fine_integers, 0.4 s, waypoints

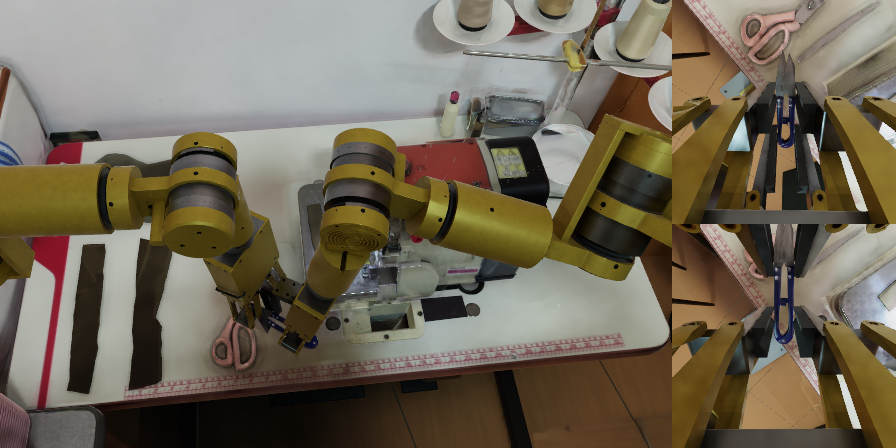R 329 68 132, 12 18 -98, 82 -57 0, 21. L 360 113 129, -4 -7 -100, 82 -57 0, 19. Camera 9 48 986, 50 -5 -86, -11 -99 0
32910,6848,13183,-26780,-14024,-2886,2062,36046,11301,12918,27512,14303,-1019,1892

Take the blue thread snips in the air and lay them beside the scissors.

32880,6854,13203,-26766,-14052,-2890,3736,36046,11301,12918,27540,14243,-1019,0
